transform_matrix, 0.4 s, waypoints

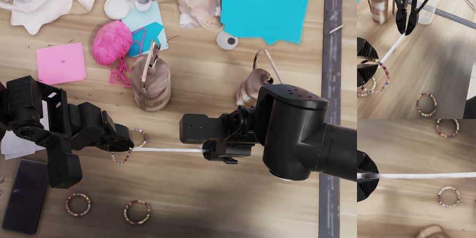R 360 -73 78, -5 30 -95, 99 17 0, 7. L 337 103 154, 3 -59 -80, -40 73 -56, 8. Camera 147 -30 974, 29 4 -96, 13 -99 0
right matrix: -0.163 0.985 -0.052 0.360 0.937 0.171 0.303 -0.073 0.308 0.000 -0.951 0.078; gripper: 0.007
left matrix: -0.915 -0.403 0.035 0.337 -0.343 0.727 -0.595 0.103 0.214 -0.556 -0.803 0.154; gripper: 0.008

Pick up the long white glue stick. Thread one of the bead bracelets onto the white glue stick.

right matrix: -0.164 0.985 -0.055 0.360 0.937 0.172 0.303 -0.073 0.308 -0.002 -0.951 0.078; gripper: 0.000
left matrix: -0.910 -0.414 0.036 0.341 -0.352 0.721 -0.598 0.079 0.221 -0.556 -0.801 0.149; gripper: 0.000
